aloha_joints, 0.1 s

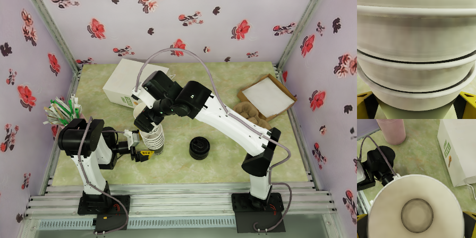R joints 60 109 126 -67 1 0, 242 109 321, 33 56 -76, 86 -51 -1, 87. L joints -4 111 13 72 74 24, 239 126 68, 18 -98 -12, -98 -19 3, 73. Camera -168 8 965, 51 0 -86, -2 -100 0
[-0.076, 1.935, 0.231, 1.258, 1.298, 0.413, 0.79, 1.052, 1.902, 2.206, -1.172, 0.010, 0.009, 0.94]

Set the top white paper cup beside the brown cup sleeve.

[-0.076, 1.935, 0.231, 1.258, 1.298, 0.413, 0.76, 1.048, 1.887, 2.196, -1.166, 0.016, 0.006, 0.92]
